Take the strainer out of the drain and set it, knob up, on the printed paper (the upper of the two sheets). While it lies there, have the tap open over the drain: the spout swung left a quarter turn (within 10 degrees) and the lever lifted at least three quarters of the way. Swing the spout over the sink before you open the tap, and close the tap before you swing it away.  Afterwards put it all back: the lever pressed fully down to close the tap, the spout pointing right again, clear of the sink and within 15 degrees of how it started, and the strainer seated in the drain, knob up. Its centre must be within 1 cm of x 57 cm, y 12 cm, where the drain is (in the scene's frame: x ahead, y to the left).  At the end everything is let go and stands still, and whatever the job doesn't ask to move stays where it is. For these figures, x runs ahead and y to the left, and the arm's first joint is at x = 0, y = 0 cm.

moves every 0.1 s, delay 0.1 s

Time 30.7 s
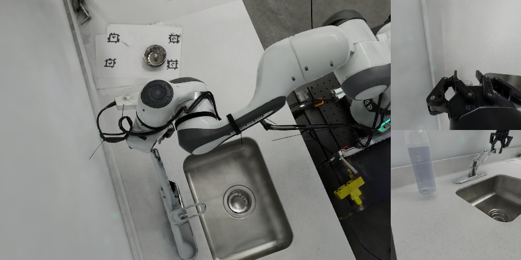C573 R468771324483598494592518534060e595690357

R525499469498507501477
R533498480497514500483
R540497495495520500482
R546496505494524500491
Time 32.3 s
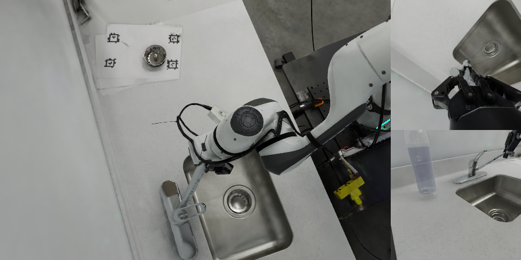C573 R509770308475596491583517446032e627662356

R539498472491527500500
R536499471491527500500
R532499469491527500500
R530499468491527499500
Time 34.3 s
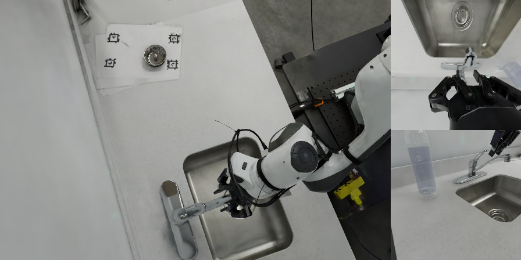C573 R520764282455588483535499406048e634659353

R486500494
R488501495
R489501495
R490500495
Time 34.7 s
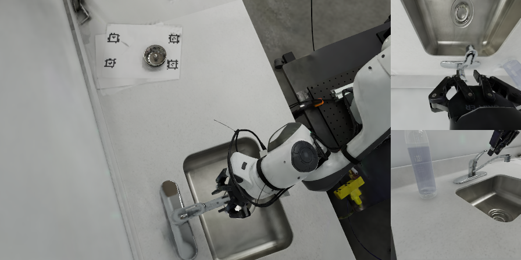C573 R519764282453587482535499406048e634659352

R490500495
R491501496
R493501497
R496501499
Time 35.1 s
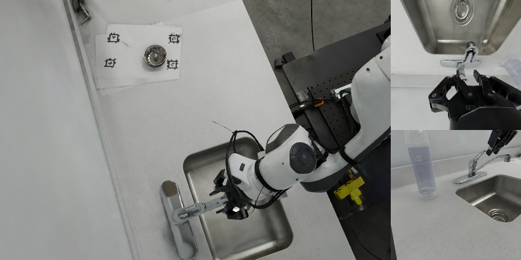C573 R517764281453586482535500406048e633660352

hold
hold
R502499501
R502499501
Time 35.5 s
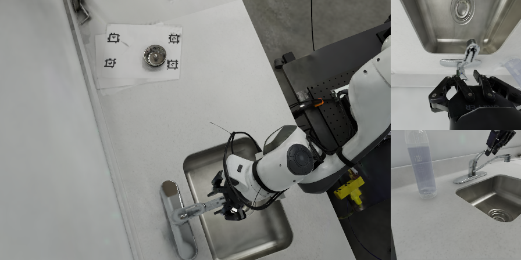C573 R516764281452586482535500406048e632661351

R502499501
R502499501
R502499501
R502499501
R502499501
R502499501
R500501501501500499480
R497502501501500497480
R495503501501500496466
R492505501502500495475
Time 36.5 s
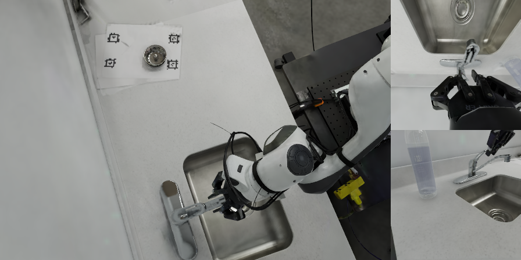C573 R516764281453586482535500406032e632661351

R489506498502500494484
R486508495502499494494
R483507492502499494500
R481506491502498494500
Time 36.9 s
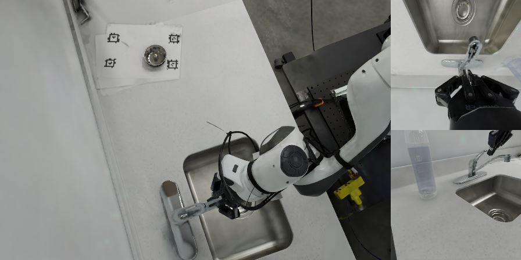C573 R514764281455588485533501406012e630661350

R478498489502498491500
R475491488503498488500
R471486486503498486500
R467483483503498486500
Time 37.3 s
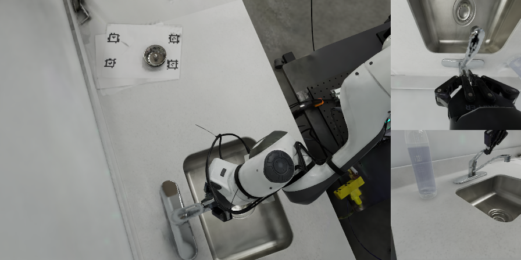C573 R509763281462592488533502406012e626664348

R465487482502498486500
R466492481502498487500
R470497482500498490500
R474501483499497492500
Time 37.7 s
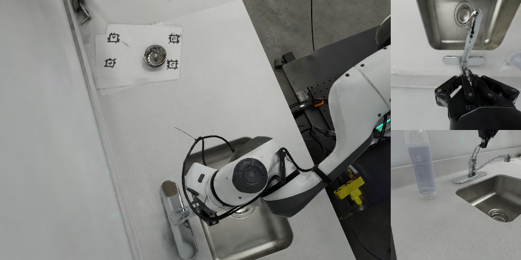C573 R502757279472596493532503405012e620669345

R487498487498497494500
R499494491497497496500
R505484494497497496500
R507476495497497497500
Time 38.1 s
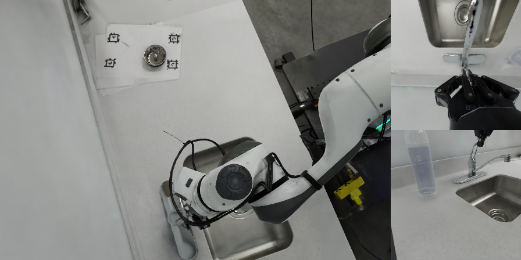C573 R499756277475597495532503405012e616673343

R506467495497497497500
R504462495496497497500
R504472495497497497500
R505485496497497496500
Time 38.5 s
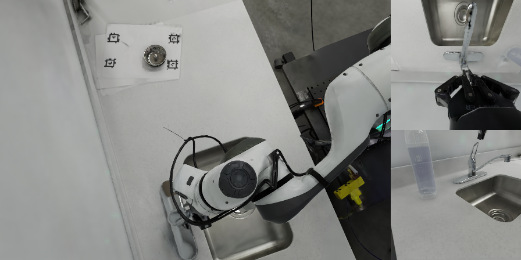C573 R499747277474596494532503405012e617671344

R505497495498497496500
R505502495498497495500
R505503495498497496500
R504503495497497496500
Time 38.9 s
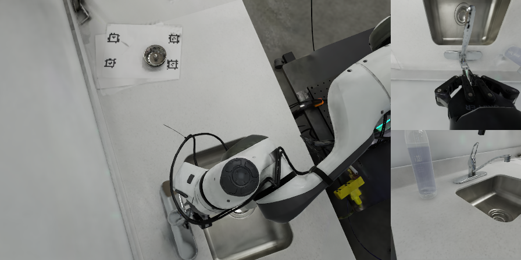C573 R499744277474596494532503405012e618671344

R502502496498497497500
R500502497498498498500
R499501498
R499501498
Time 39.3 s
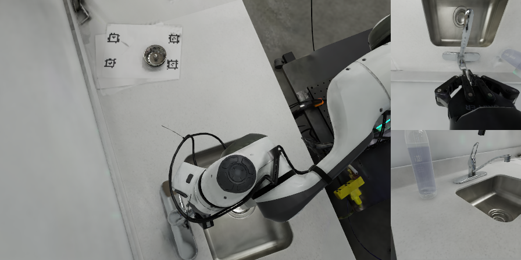C573 R500745276477597491535500406012e618671345

R499501499
hold
hold
hold
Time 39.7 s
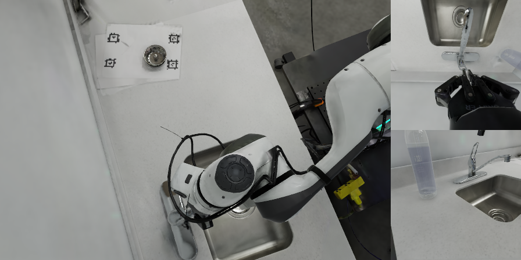C573 R500745276477597491535499406012e617672344

hold
R488500496
R476500492
R466504488
R460510486
R470521489
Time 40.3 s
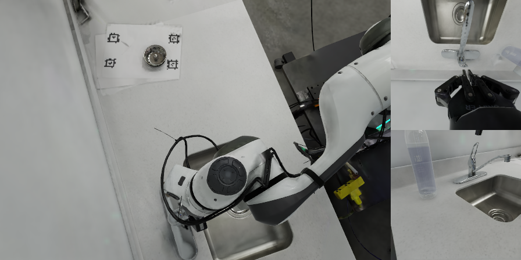C573 R495745274477597491535499406012e613675343

R482530493
R502529499499500503500
R516521504498500507500
R528515509496500512500
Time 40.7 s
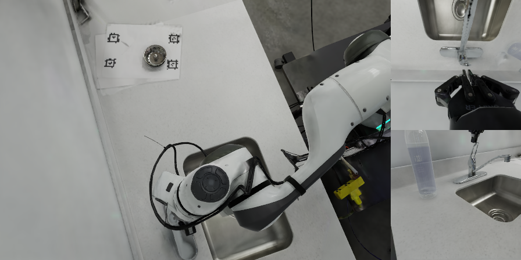C573 R490753272477597490535499406012e609681340

R539511515496501515500
R546510520496501516500
R550512523497502516500
R547513523498502512500
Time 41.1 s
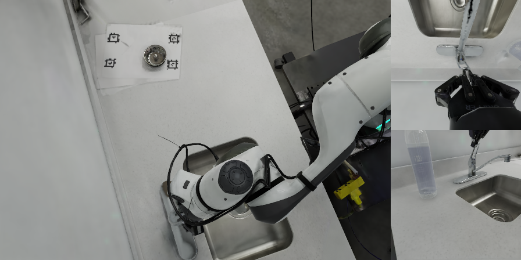C573 R493757272464592484536498407012e615673343

R542513522499502508500
R535512520500501504500
R529511517501501503500
R519498513
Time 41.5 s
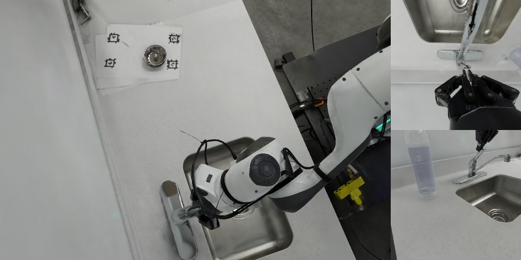C573 R501761275458589483536499407012e622667346

R511485509
R516475510500501504500
R522468512499501505500
R523475513500501504500
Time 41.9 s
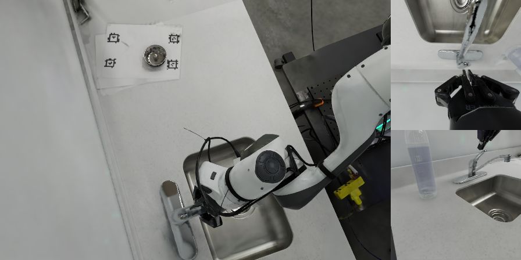C573 R502758276456588482536499407012e624666348

R522484512500501503500
R518493511
R514499509
R512501508
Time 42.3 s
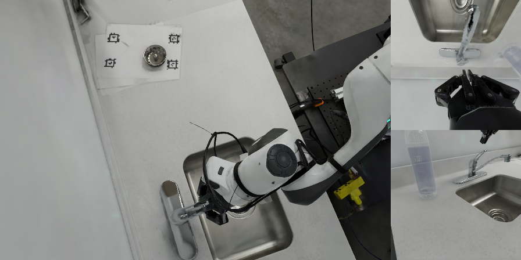C573 R505752277455587481536499407012e628663350

R511501507
R510500506
R508500504
R505500503
